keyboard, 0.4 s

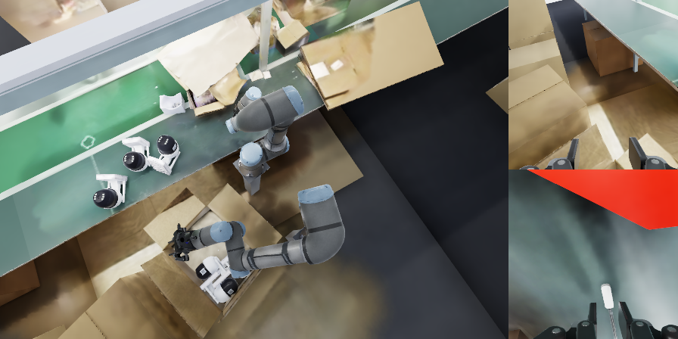R -129 1390 703, -42 91 -3, 8 0 -100, 24. L -363 1114 -53, -80 56 -23, -19 12 97, 49. Camera 1419, 0 96 26, 100 0 0

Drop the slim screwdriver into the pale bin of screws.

R> a2 f6 s1 x1 L> x1
